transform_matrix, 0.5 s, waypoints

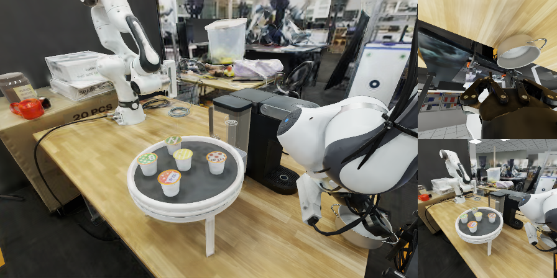R 266 86 111, -56 -43 -71, 61 -79 1, 44. Camera 261 584 527, 69 -52 -50, -61 -79 -2
matrix: 0.567 0.607 -0.557 0.266 0.424 -0.795 -0.434 0.086 -0.706 0.010 -0.708 0.111; gripper: 0.044

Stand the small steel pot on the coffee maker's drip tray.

matrix: 0.587 0.586 -0.559 0.266 0.386 -0.809 -0.444 0.081 -0.712 0.045 -0.701 0.047; gripper: 0.045
